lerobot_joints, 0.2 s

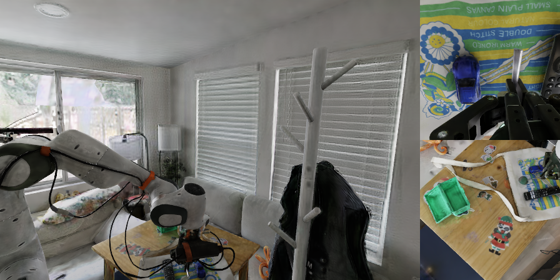R joints -4 -9 -17 -139 16 130 -92, 455 -128 42, 10 23 -97, -88 48 3, 6. Camera -36 -735 621, 70 71 -13, 71 -70 2
{"j1.pos": -4.2, "j2.pos": -9.0, "j3.pos": -17.4, "j4.pos": -138.8, "j5.pos": 15.7, "j6.pos": 129.6, "j7.pos": -92.4, "grip.pos": 7}

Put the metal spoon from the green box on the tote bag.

{"j1.pos": -4.1, "j2.pos": -8.8, "j3.pos": -17.9, "j4.pos": -141.2, "j5.pos": 18.4, "j6.pos": 133.1, "j7.pos": -96.0, "grip.pos": 0}
